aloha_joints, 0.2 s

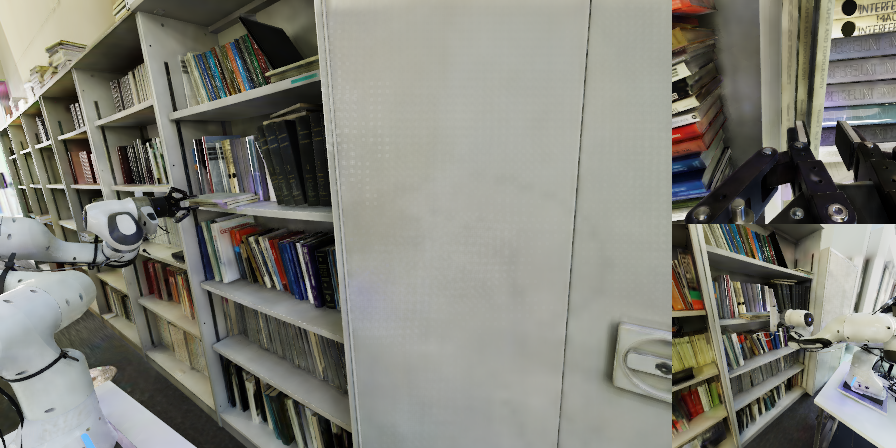R joints -54 -69 86 -140 34 195 129, 557 311 471, 100 -8 -4, 4 0 100, 29. Camera -116 -828 621, 78 58 -22, 58 -81 -9
[-0.947, -1.196, 1.494, -2.449, 0.587, 3.398, 2.257, 0.32]

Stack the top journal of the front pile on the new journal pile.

[-0.986, -1.182, 1.507, -2.419, 0.577, 3.409, 2.253, 0.32]
